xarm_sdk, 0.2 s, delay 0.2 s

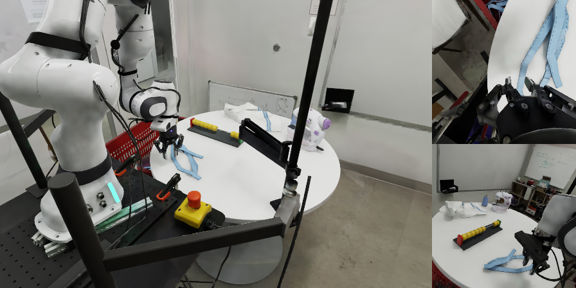R 403 97 40, -3 0 -100, 89 -46 -3, 43. Camera -259 -560 687, 71 45 -54, 53 -85 0
arm.set_servo_cartesian([402.7, 96.9, 40.2, -178.4, 0.7, 62.5])
arm.set_gripper_position(412)

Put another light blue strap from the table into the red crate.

arm.set_servo_cartesian([425.5, 97.4, 12.6, -180.2, -0.2, 58.3])
arm.set_gripper_position(408)
